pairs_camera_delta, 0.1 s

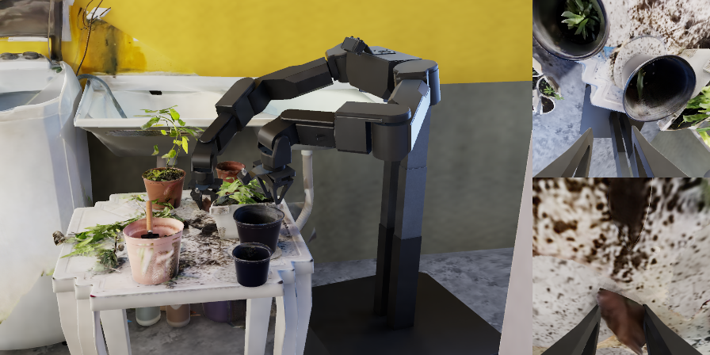R -192 95 2051, 2 90 44, -98 -7 19, 41. L 18 50 1636, -1 87 50, -58 -41 70, 38. Camera 805, 0 -94 -34

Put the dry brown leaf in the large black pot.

R: position x=+3 y=-14 z=-5 rotation rx=+0.1 ry=+0.0 rz=-0.2 grip=-6 | L: position x=+0 y=+0 z=+0 rotation rx=+0.1 ry=+0.0 rz=+0.0 grip=+2
